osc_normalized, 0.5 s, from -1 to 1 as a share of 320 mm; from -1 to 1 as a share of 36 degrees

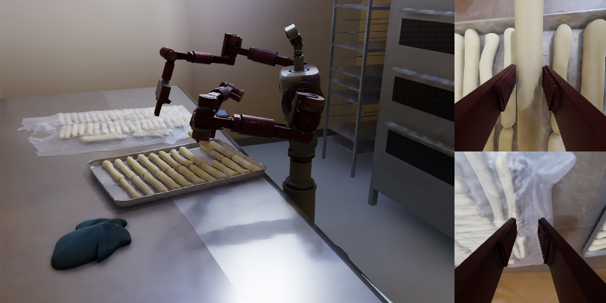R 720 -218 147, 29 9 -95, -31 95 -1, 25. L 463 12 88, 36 -27 -90, -80 -58 -15, 30. Base. Camera 183 2046 777, 7 -94 -34, -100 -8 0

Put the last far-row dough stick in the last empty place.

[0.000, 0.000, 0.000, 0.000, 0.000, 0.000, 0.47, 0.000, 0.006, -0.100, 0.008, 0.001, 0.012, 0.37, 0.000, 0.000, 0.000]
